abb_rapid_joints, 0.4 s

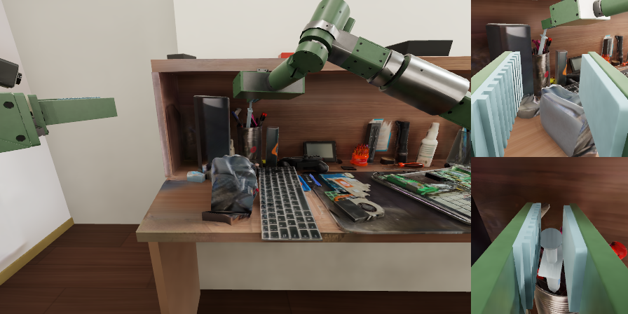R joints 26 80 16 -77 49 73 60, 745 -56 241, 94 23 -26, 23 -97 -4, 12. L joints -27 64 -49 -141 -63 98 -79, 402 180 248, 81 -58 0, -58 -81 0, 31. Torso joints 272. Camera 124 3 272, 95 -1 -33, -2 -100 -1
T_ROB_R: MoveAbsJ [26.3,79.8,16.4,-77.5,49.3,72.5,60.3], vmax, fine, tool0;
T_ROB_R: g_MoveTo 12.4;
T_ROB_L: MoveAbsJ [-27.3,64.2,-49.4,-140.7,-62.6,98.2,-78.8], vmax, fine, tool0;
T_ROB_L: g_MoveTo 30.9;
Set_torso [272.1];

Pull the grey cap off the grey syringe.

T_ROB_R: MoveAbsJ [26.1,82.7,17.6,-69.1,55.3,74.1,53.0], vmax, fine, tool0;
T_ROB_R: g_MoveTo 6.6;
T_ROB_L: g_MoveTo 29.4;
